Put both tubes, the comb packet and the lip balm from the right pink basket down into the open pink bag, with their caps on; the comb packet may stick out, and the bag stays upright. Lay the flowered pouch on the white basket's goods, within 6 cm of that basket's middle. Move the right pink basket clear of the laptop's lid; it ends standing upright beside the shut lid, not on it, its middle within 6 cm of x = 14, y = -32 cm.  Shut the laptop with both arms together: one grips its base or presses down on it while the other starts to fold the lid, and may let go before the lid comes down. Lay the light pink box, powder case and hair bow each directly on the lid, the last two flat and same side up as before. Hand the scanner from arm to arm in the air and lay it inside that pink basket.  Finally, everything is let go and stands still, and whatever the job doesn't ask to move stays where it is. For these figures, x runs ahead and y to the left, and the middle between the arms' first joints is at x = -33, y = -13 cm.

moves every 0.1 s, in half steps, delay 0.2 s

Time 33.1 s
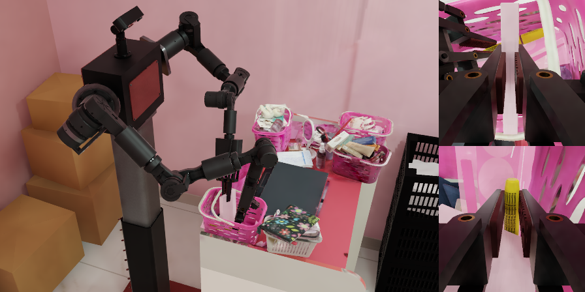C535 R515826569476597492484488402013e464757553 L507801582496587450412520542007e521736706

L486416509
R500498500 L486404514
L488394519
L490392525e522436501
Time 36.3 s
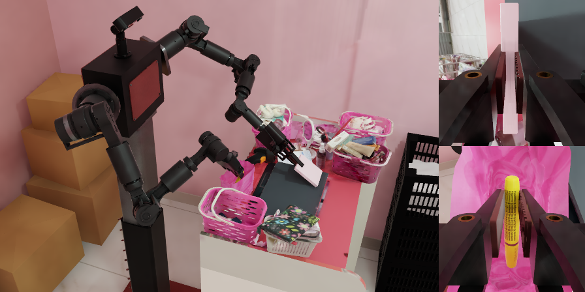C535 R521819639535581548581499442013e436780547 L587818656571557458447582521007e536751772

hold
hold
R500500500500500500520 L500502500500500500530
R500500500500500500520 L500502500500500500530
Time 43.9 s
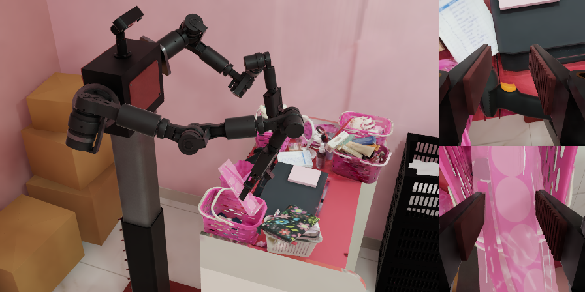C535 R523791582462592507446484417044e479723565 L565799681518598489451499413035e534757754

R502492607509574497490
R502492612511574496490
R500492613511574494490
R500494613509576495490
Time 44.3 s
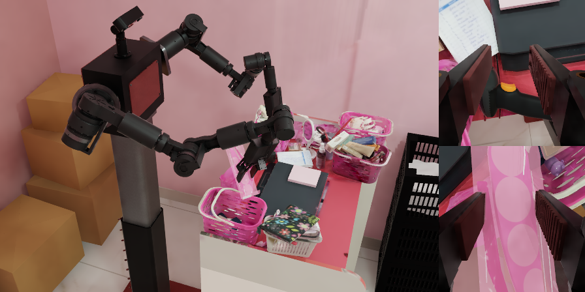C535 R524788603476592531408489462044e474739569 L565799681518598489451499413035e534757754

R500492613509576495490
R500492613509576495490
R498500603509574497490
R498508596509574495490e418560574
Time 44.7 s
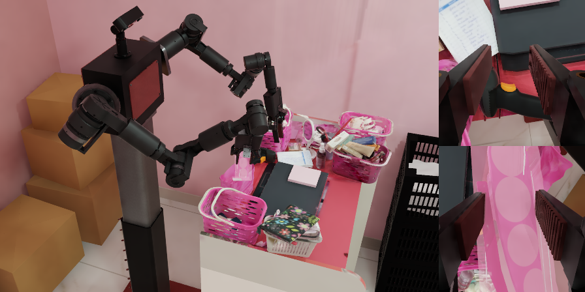C535 R524786626501590543402492519044e463756585 L565799681518598489451499413035e534757754

R498524573505552496490e433552532
R497540552503524497490
R499574534500510500490
R501600521
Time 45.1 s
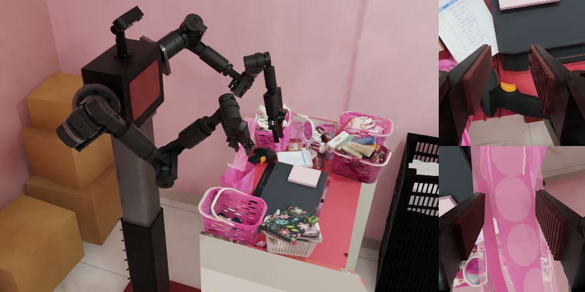C535 R524790642520588543417493555044e450767595 L565799681518598489451499413035e534757754

R498608513e464550451
R500604506e471546436
R499588496
R499568496
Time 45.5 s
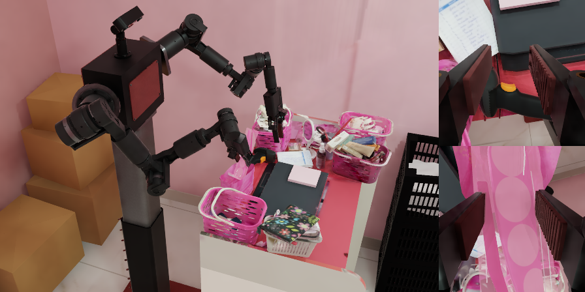C535 R525810646521588543418492557044e442774592 L565799681518598489451499413035e534757754

R497536499e492514471
R498510501e500508477
R501502496
hold
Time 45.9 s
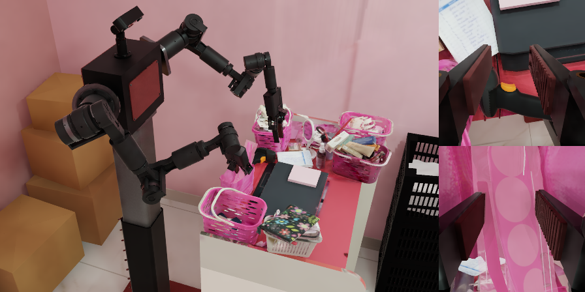C535 R525820645520588542418492557044e439778587 L565799681518598489451499413035e534757754

hold
hold
R500500500500500500514
R500498500502500499514
R500498500502500499511e510502462
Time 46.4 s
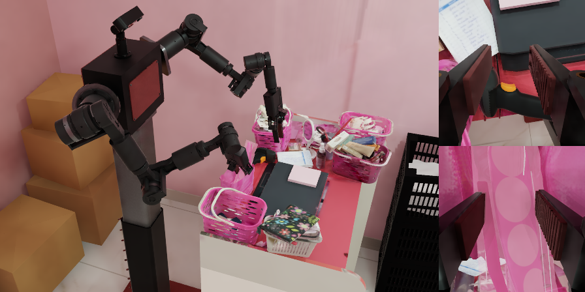C535 R525819645520588542418492557045e440778585 L565799681518598489451499413035e534757754

Re516500450
R492468477
R482430466
R482414455
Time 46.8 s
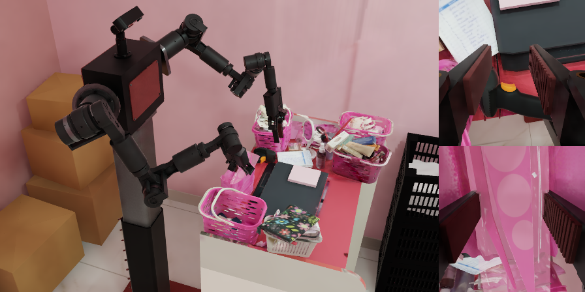C535 R524817644520588543417492556055e442778580 L565799681518598489451499413035e534757754

R483416447e536482453
R489438438492468496500e557466429
R492460431485434493500
R496476423483428493500
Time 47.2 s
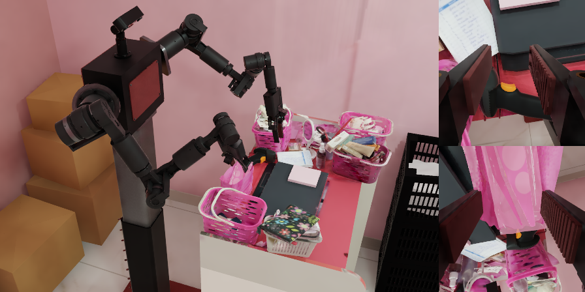C535 R520802634517589543412494546055e449773573 L565799681518598489451499413035e534757754

R496482412483428493500
R497484408482428496500
R497484408482426496500
R499484407481428494500
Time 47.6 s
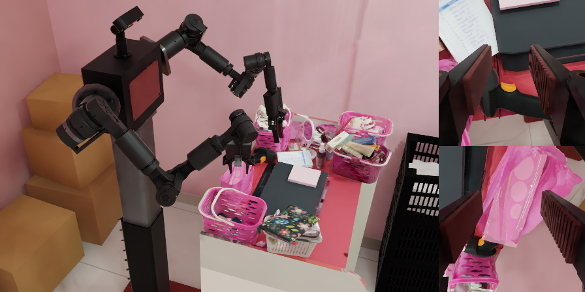C535 R519798617499593537400503491055e461761559 L565799681518598489451499413035e534757754

R498484405481428494500
R496488406481428494500
R496492410481432494500
R494504413484444497500e506466457
